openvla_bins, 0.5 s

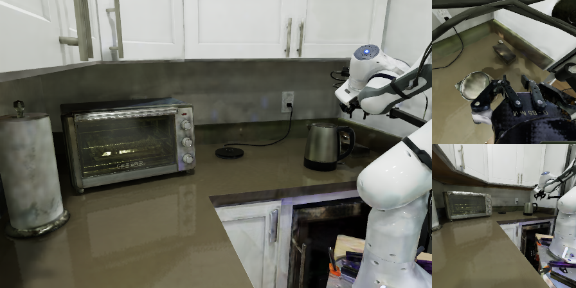R 555 -111 1217, 31 48 82, 90 14 -41, 41. Camera 457, 0 -96 -27

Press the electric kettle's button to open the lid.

128 128 128 129 128 127 125
